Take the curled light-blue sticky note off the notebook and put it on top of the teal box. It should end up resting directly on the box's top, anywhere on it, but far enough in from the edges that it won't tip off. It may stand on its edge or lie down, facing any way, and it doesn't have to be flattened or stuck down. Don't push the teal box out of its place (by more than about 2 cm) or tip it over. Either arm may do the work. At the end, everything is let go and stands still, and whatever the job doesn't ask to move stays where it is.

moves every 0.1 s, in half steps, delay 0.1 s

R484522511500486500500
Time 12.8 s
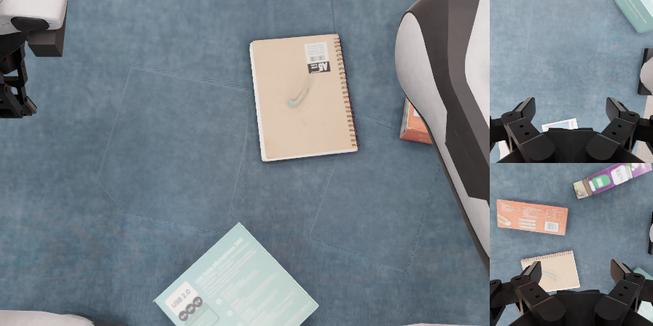C573 R564677326502600502495502400085e557594205 L437678328502600498499498400085e433594211

R467546522500472500500
R463552524498470500500
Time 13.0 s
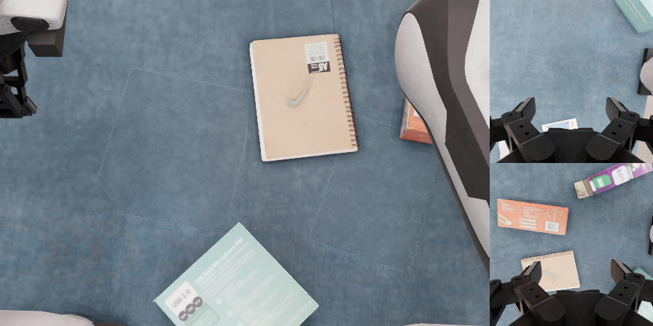C573 R563677326502600503497503400085e557594206 L437678328502600498499498400085e433594211

R453572530496468500500
R450582534494466500500
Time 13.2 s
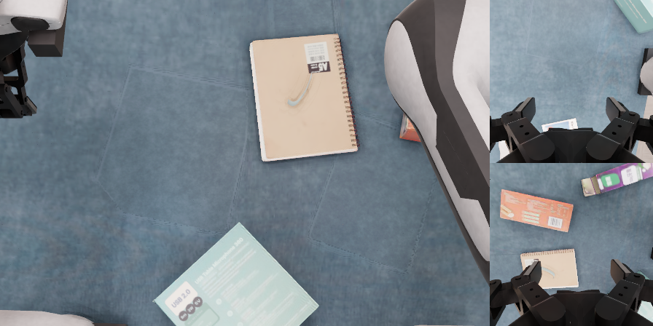C573 R561680328502600504505504400085e558593207 L437678328502600498499498400085e433594211

R446590539494464500500
R455576532494472500500
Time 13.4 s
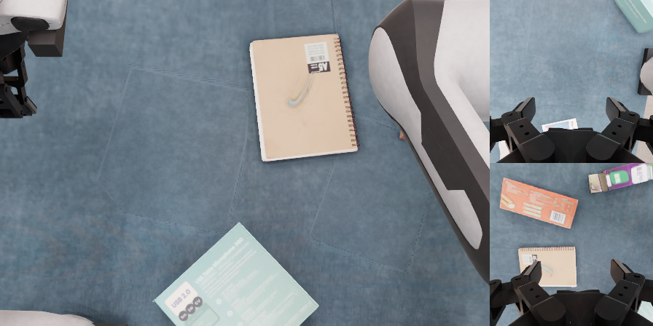C573 R557684330502600504513504401085e559591211 L437678328502600498499498400085e433594211

R455578532494472500500
R453580532496470502500
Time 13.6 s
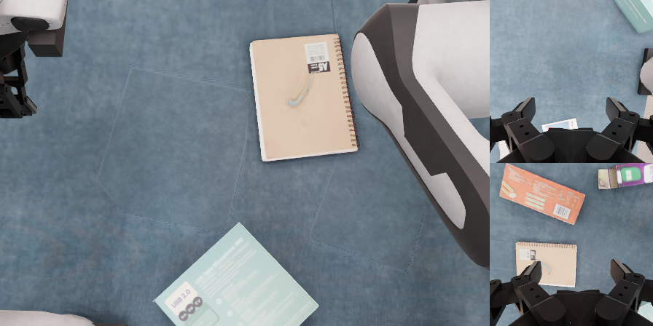C573 R554689332502600504520503402085e560590216 L437678328502600498499498400085e433594211

R448584536496466502500
R455572526496474502500
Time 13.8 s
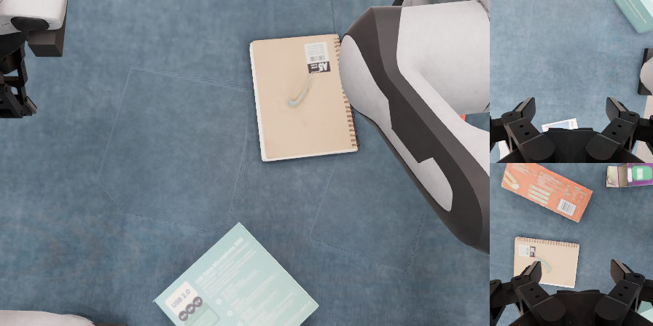C573 R552694335502600504527503404085e560588221 L437678328502600498499498400085e433594211

R453576526494474502500
R451580528494472502500
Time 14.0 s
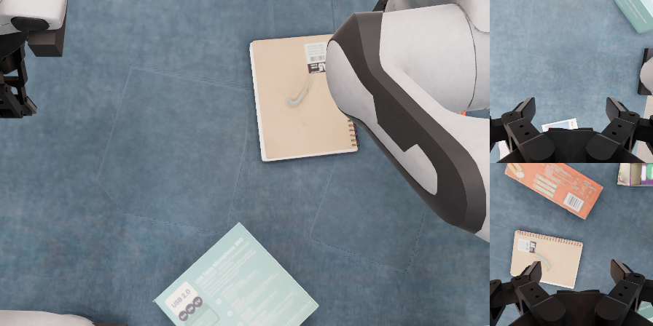C573 R548699337502600503534503406085e560587227 L437678328502600498499498400085e433594211

R448586534496466502500
R455572530496474502500
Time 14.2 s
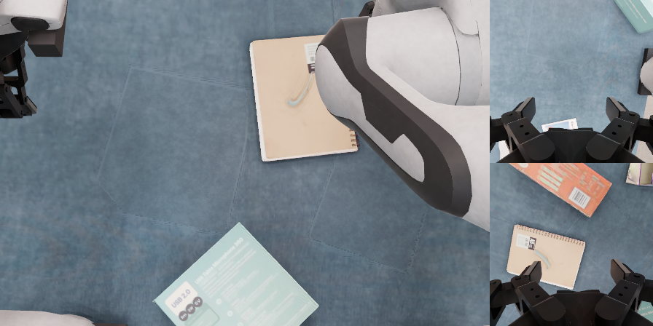C573 R546703338502600503541502409085e560586232 L437678328502600498499498400085e433594211

R453578532494474502500
R452580534494472502500
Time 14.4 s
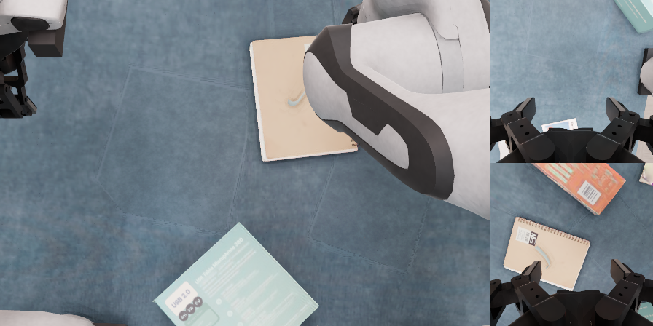C573 R543708340501600503547502412085e559585237 L437678328502600498499498400085e433594211

R448586540494466502500
R456574534494474502500
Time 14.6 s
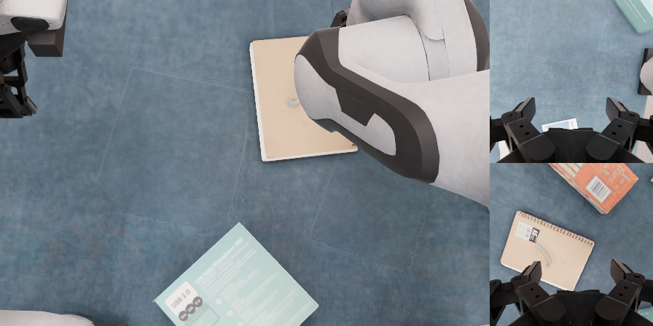C573 R540713342501600503553502415085e558585243 L437678328502600498499498400085e433594211

R456580534494474502500
R454584534496472502500
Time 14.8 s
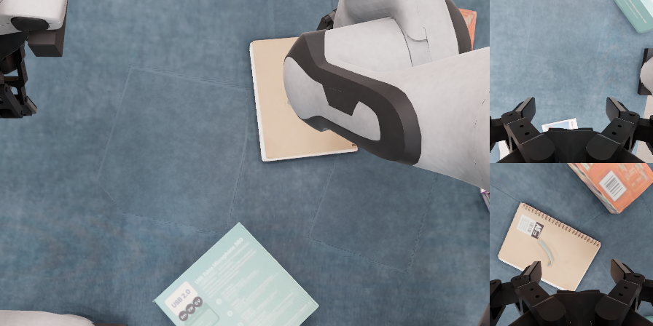C573 R537718344501600502559501419085e557586250 L437678328502600498499498400085e433594211

R450592536496468502500
R457578530496474500500
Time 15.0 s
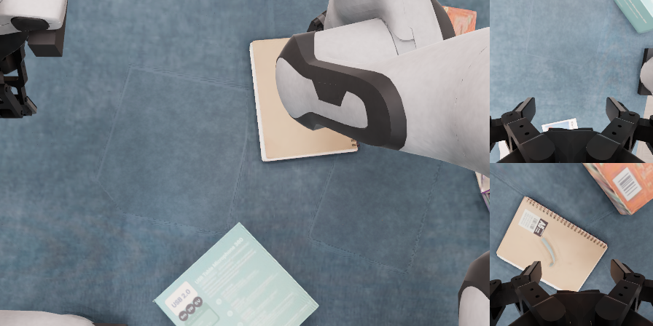C573 R535722346501600502564501423085e555587256 L437678328502600498499498400085e433594211

R461584528496472500500
R465584528496472500500
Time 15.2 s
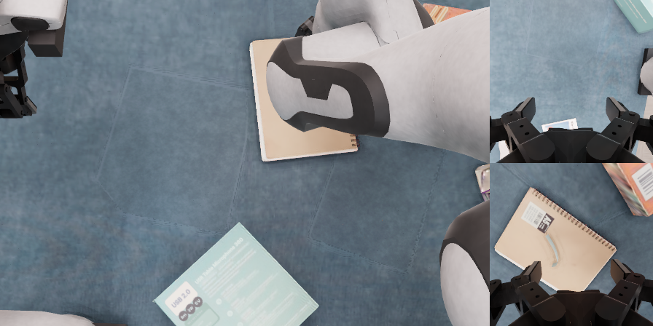C573 R532728348500600502569501428085e554588262 L437678328502600498499498400085e433594211

R469582527496472500500
R471578525496474500500
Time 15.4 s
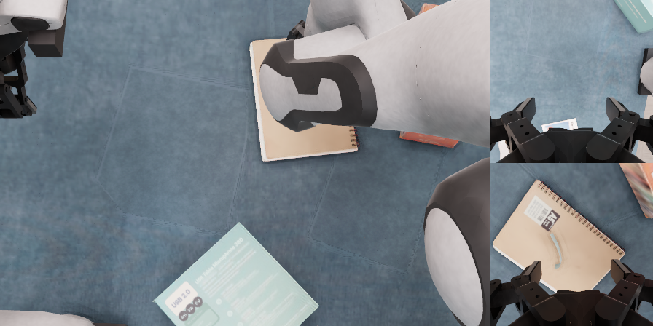C573 R530732349500600501574501433085e552590267 L437678328502600498499498400085e433594211

R477562521498480500500
R483554517498480498500
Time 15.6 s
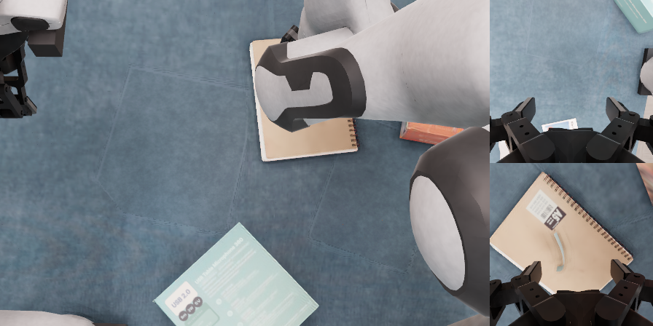C573 R528737350499600501577501437085e551592272 L437678328502600498499498400085e433594211

R489546513500480498500
R490542510500480498500
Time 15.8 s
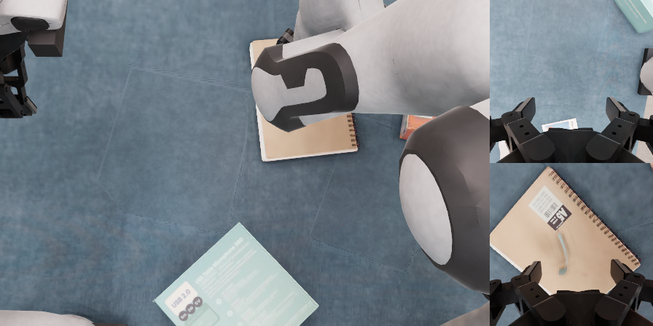C573 R527740351499600500580501440085e550593276 L437678328502600498499498400085e433594211

R490538510500482498500
R492536508498482498500
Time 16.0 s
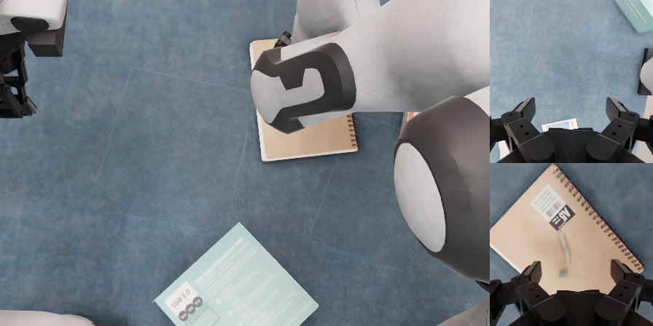C573 R527742351499600500582501443085e550594278 L437678328502600498499498400085e433594211

R492536508498482498500
R492536510500484500500
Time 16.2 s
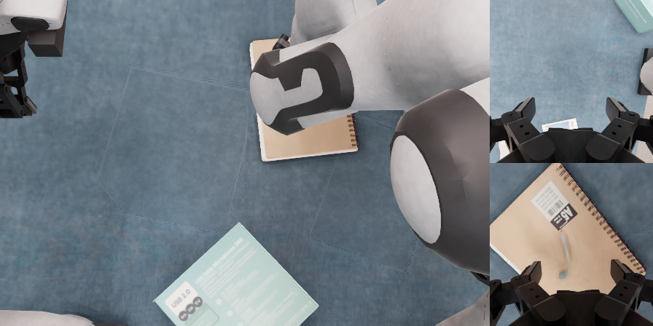C573 R526744351500600500584500446085e550595279 L437678328502600498499498400085e433594211

R494536510500484500500
R496530508500488500500
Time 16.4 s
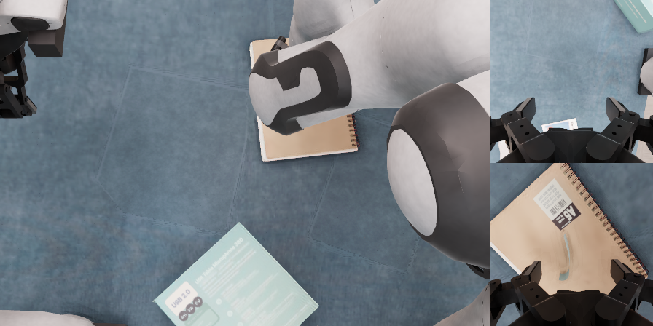C573 R526745352499600500586500449085e549596280 L437678328502600498499498400085e433594211

R498526506500492498500
R498520506500494498500
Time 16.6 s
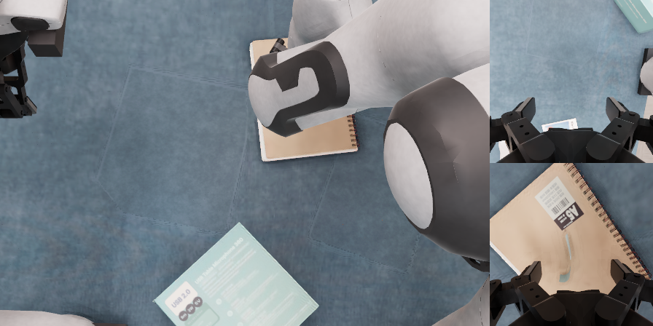C573 R525746352499600500587501450085e549596281 L437678328502600498499498400085e433594211

R498516506
R498514506
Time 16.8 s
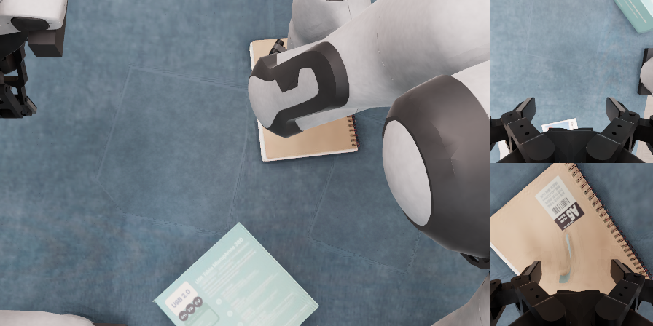C573 R525747352500600500587500451085e549596282 L437678328502600498499498400085e433594211

R498514506
R500514506
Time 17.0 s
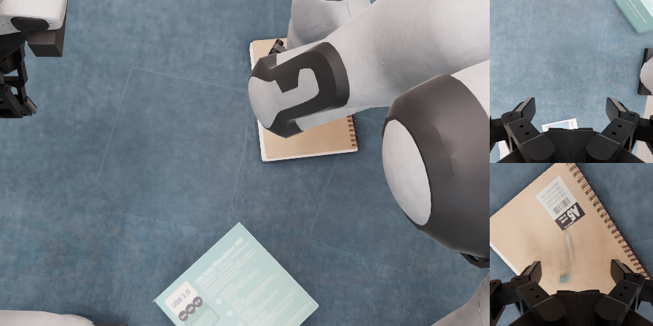C573 R525747352500600500588500452085e549597282 L437678328502600498499498400085e433594211

R500512504
R500508504
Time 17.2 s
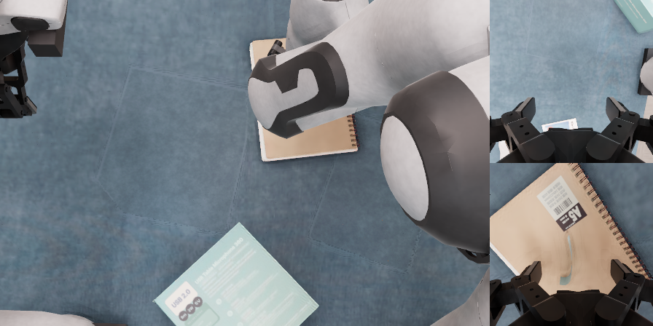C573 R525748352500600500588500453085e549597283 L437678328502600498499498400085e433594211

R502504502
hold
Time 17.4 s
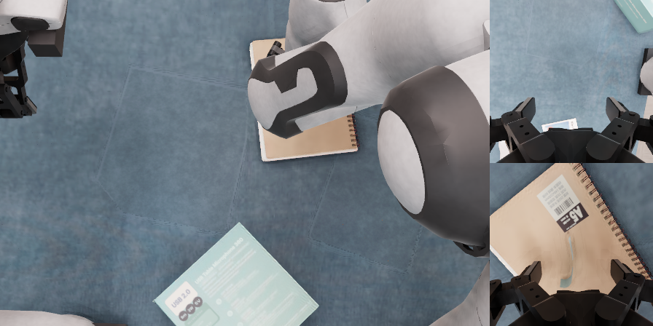C573 R525749352500600500588500453085e549598284 L437678328502600498499498400085e433594211

R502496500
R502494500
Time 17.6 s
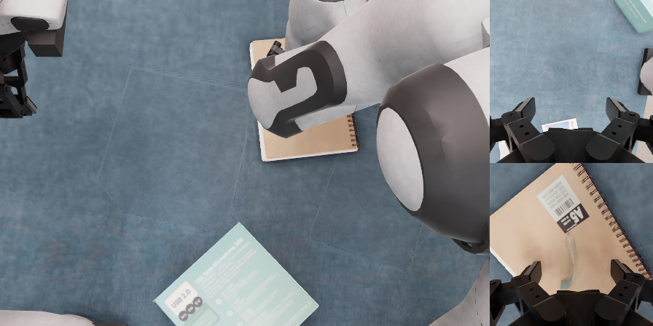C573 R525749353500600500588500453085e548598284 L437678328502600498499498400085e433594211

R502496498
R500496498
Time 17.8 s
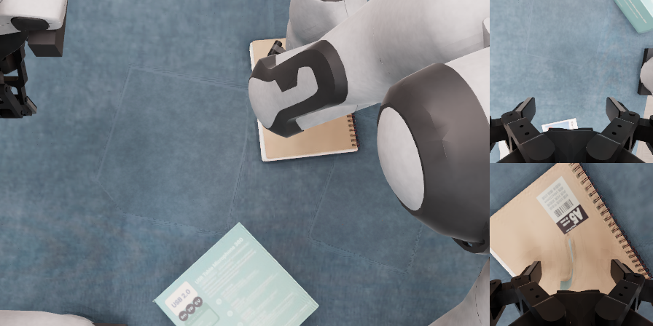C573 R525749353500600500588500453085e549598284 L437678328502600498499498400085e433594211

R500496496
R500496496
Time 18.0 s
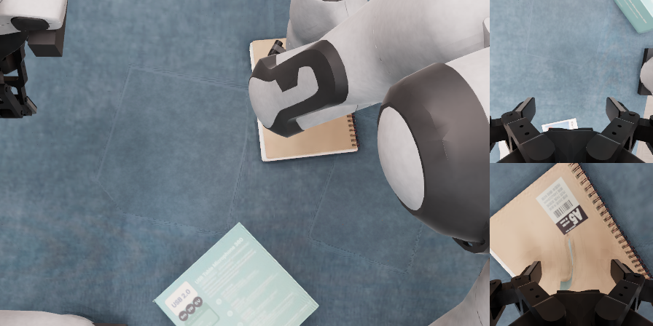C573 R525749353500600500588500452085e549598284 L437678328502600498499498400085e433594211

R500496496
R500496498
R500496498
R502496498
R502496498
R502496498
R500496498
R500496496
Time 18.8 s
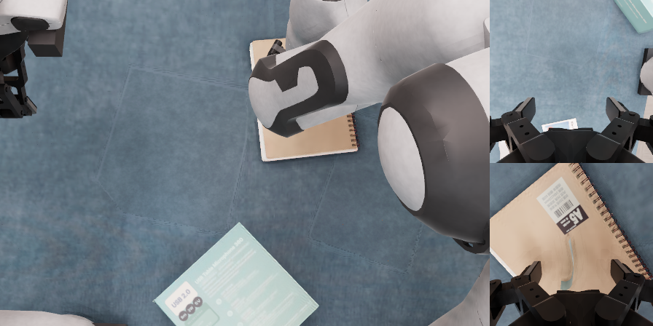C573 R525749353500600500588500452085e549598284 L437678328502600498499498400085e433594211

R500498496
R502500494
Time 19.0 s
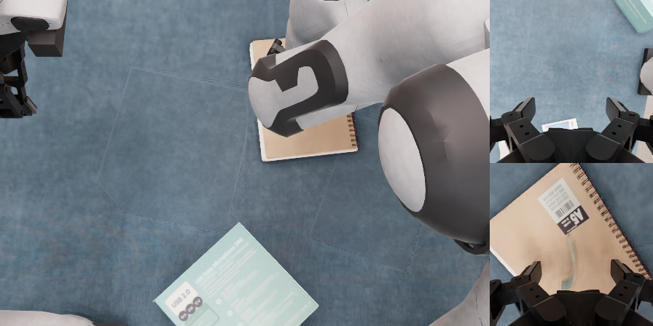C573 R525748353500600500588500452085e549598284 L437678328502600498499498400085e433594211

R502500494
R502500496
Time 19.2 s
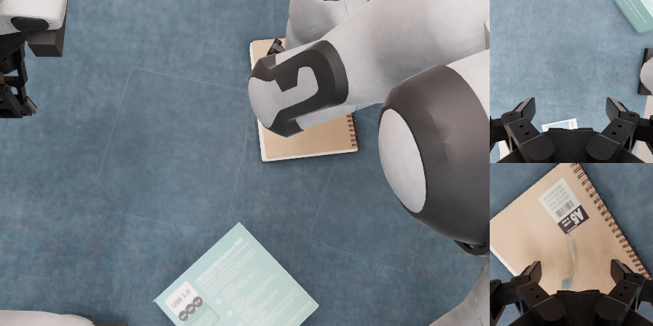C573 R525748353500600500588500452085e549598284 L437678328502600498499498400085e433594211

hold
hold
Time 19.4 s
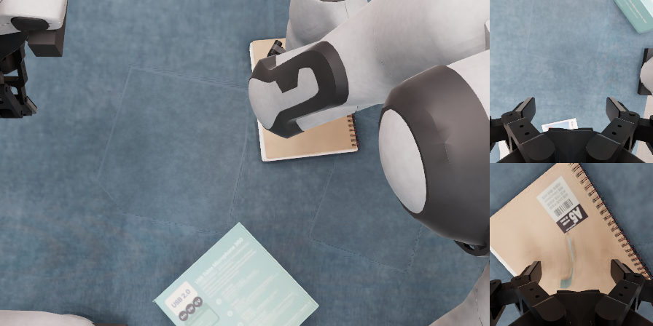C573 R525749353500600500588500452085e549598284 L437678328502600498499498400085e433594211

hold
R496498502500498500460
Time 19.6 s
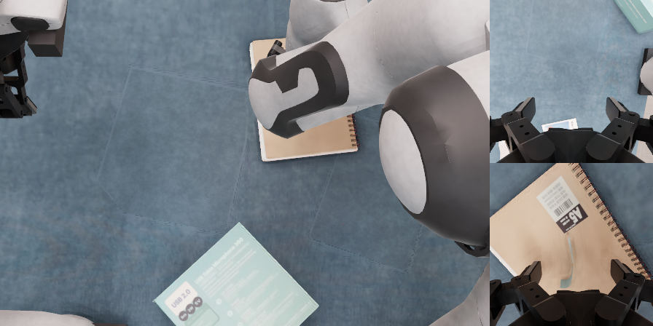C573 R525748353500600500588500452085e549598284 L437678328502600498499498400085e433594211

R494494502500496500460
R494496502500496500460
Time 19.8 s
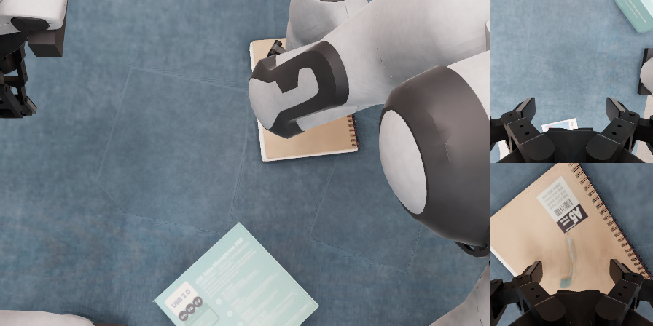C573 R525748353500600500588500453075e549598284 L437678328502600498499498400085e433594211

R494496502498498500460
R498498502498498500460
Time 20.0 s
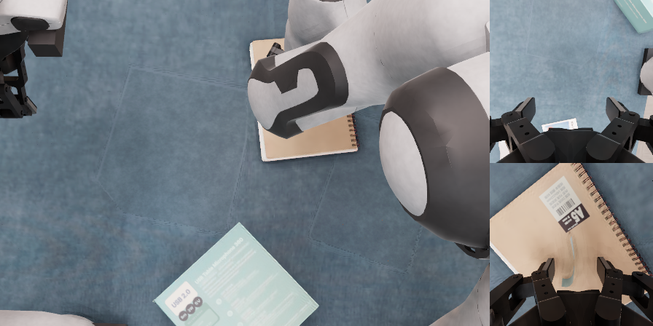C573 R525748353500600500588500453047e549597283 L437678328502600498499498400085e433594211

R498500502498498500460
R498500504498498500473
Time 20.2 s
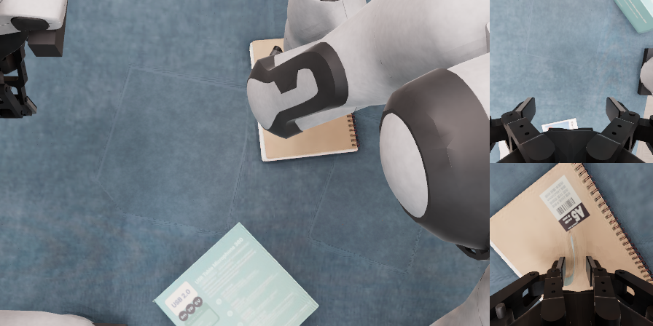C573 R524748353500600500588500453019e549597283 L437678328502600498499498400085e433594211

R498500504500498500488
R498500504
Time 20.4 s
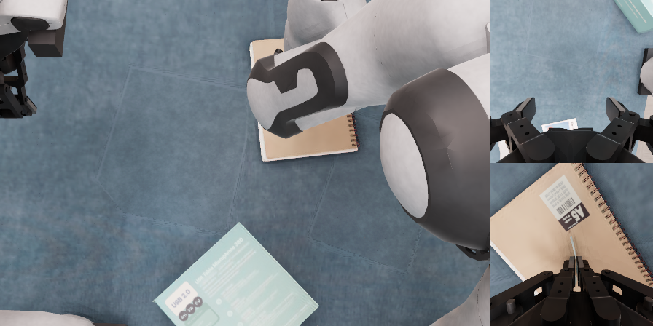C573 R524748352500600500588500453003e549597283 L437678328502600498499498400085e433594211

R498500504
R498490504
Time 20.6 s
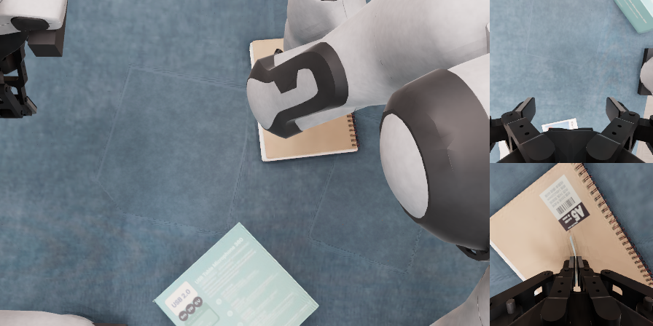C573 R524748352500600500588500453003e549597283 L437678328502600498499498400085e433594211

R500480504
R500458502
R500438498
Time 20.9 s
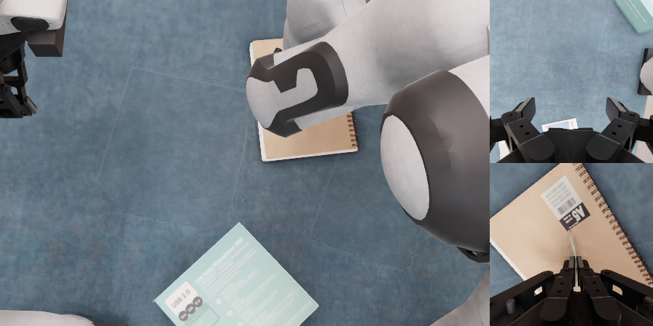C573 R524747353500600500588500453003e549597282 L437678328502600498499498400085e433594211

R498426492
R495418486
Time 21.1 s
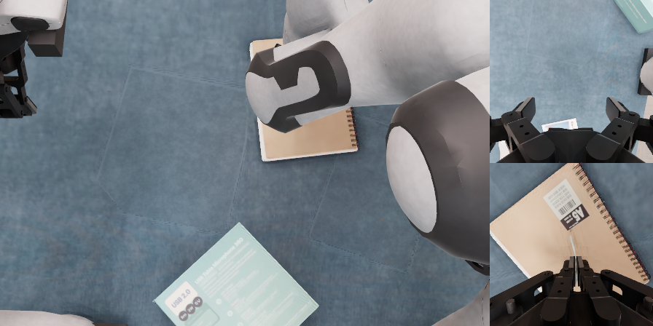C573 R524743353501600500589499454003e550595280 L437678328502600498499498400085e433594211

R495440484
R497466482
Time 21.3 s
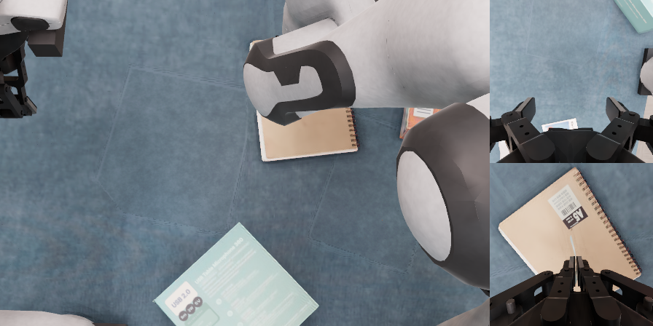C573 R524737353502600500589499454003e550593275 L437678328502600498499498400085e433594211

R497490482
R499504484496502504497
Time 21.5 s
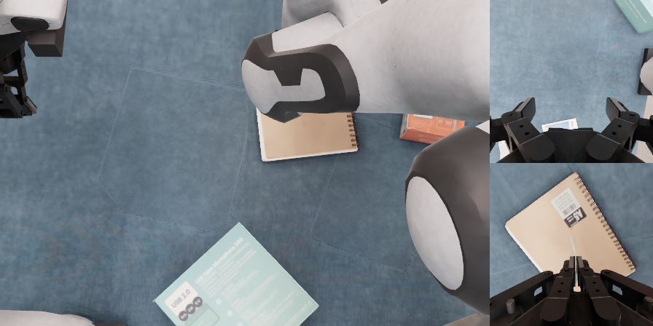C573 R524733353502600501589499455003e551592272 L437678328502600498499498400085e433594211

R497510486496502504497
R496508490498502506497
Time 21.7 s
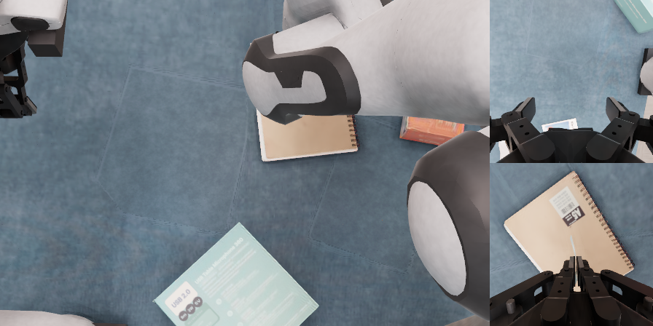C573 R524733352502600501589498455003e551591271 L437678328502600498499498400085e433594211

R496506492
R496504496
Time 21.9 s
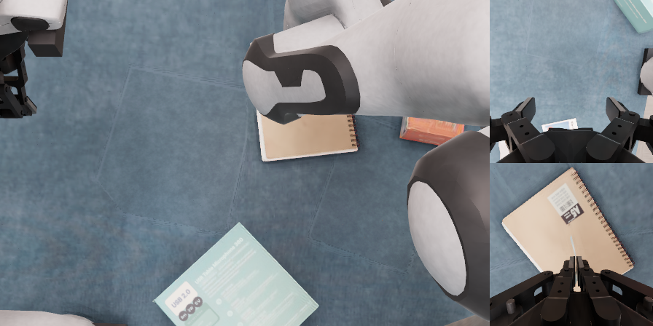C573 R524734351501600500589499454003e551591271 L437678328502600498499498400085e433594211

hold
R498500504
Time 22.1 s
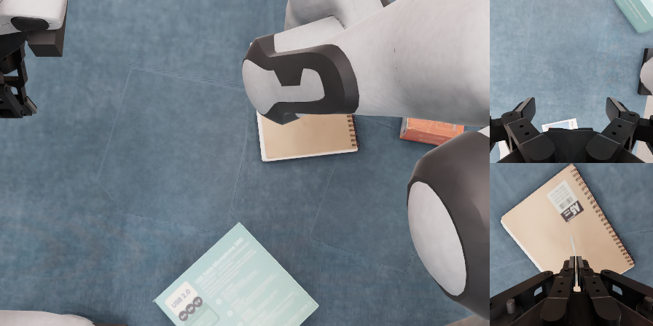C573 R524734351500600499589499454003e551591271 L437678328502600498499498400085e433594211

hold
hold
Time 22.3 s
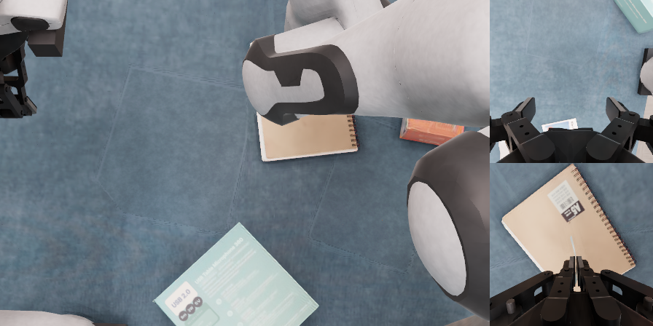C573 R524734351500600500589500454003e551591271 L437678328502600498499498400085e433594211

hold
hold
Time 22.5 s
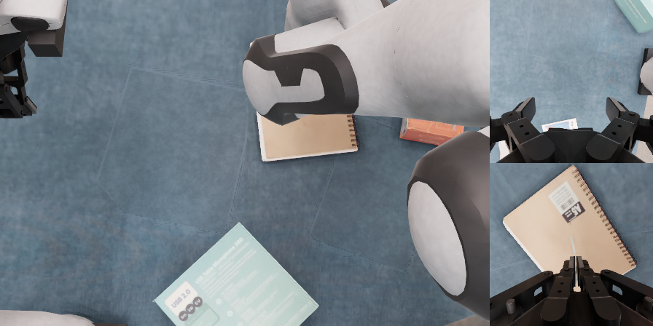C573 R524734351500600500589500454003e551591271 L437678328502600498499498400085e433594211

hold
R491484476
R484466455
R472444421
R465424394
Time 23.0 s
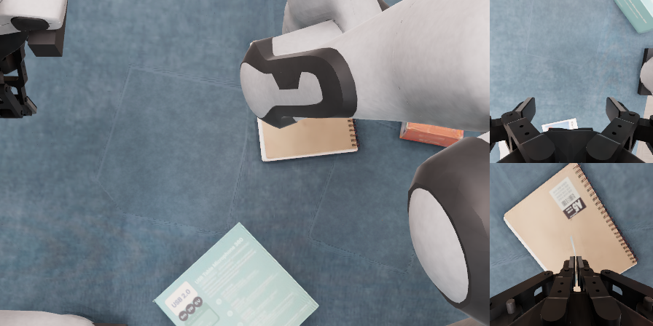C573 R522733349499600500589501454003e551590269 L437678328502600498499498400085e433594211

R466422383
R468426383
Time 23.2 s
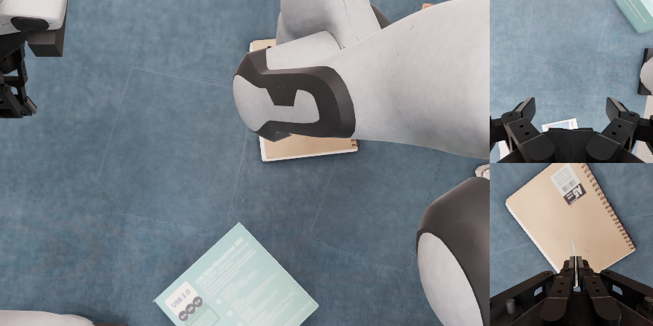C573 R519729343498600500589501455003e551588262 L437678328502600498499498400085e433594211

R471434389
R480454419
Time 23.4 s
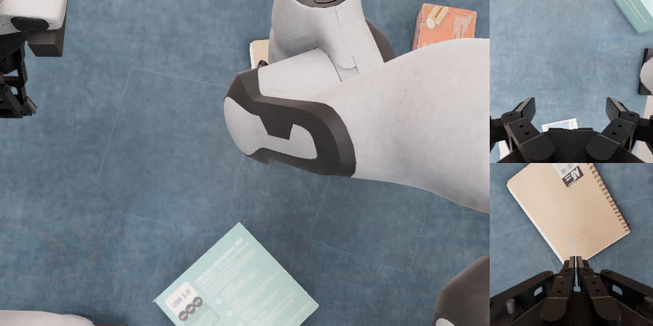C573 R517724335499600500590501456003e552586253 L437678328502600498499498400085e433594211

R478462421
R476468419498506498497
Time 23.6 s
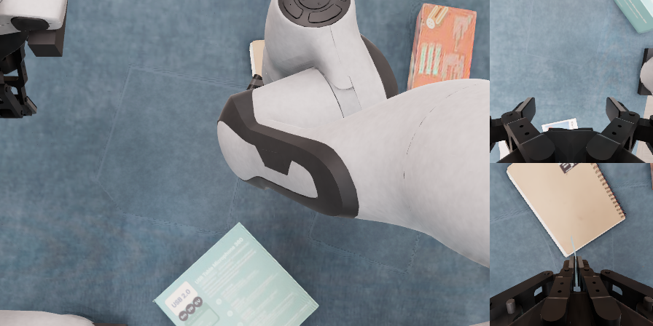C573 R515721329499600501590501456003e553586245 L437678328502600498499498400085e433594211

R470470407498506498497
R472474425
